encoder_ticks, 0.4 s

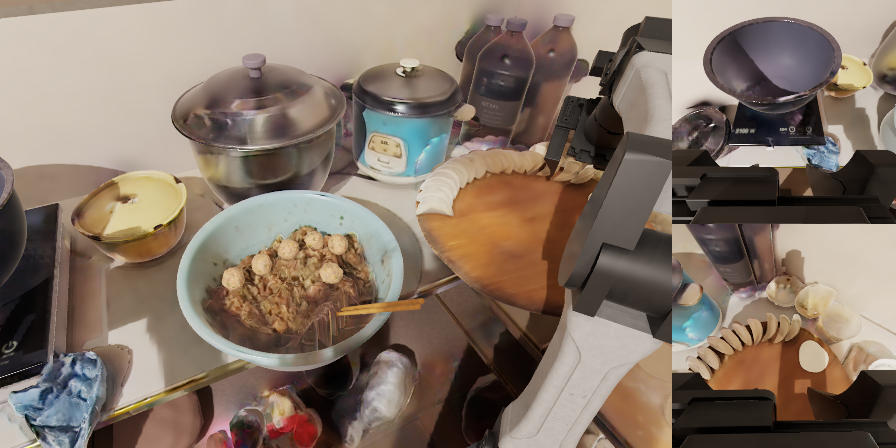R joints -51 103 105 -52 0 1, 279 -651 214, 40 -50 -77, -78 -62 -1, 74. L joints -1 72 71 -43 -1 0, 329 300 214, 72 0 -69, 0 -100 -1, 73. Camera -43 -72 596, 68 -31 -67, -42 -91 0
1469,3223,3239,1457,2051,2055,74,2038,2866,2856,1561,2040,2046,73

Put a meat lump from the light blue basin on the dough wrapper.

1569,3119,3133,1450,2042,2045,74,2038,2866,2856,1561,2040,2046,73
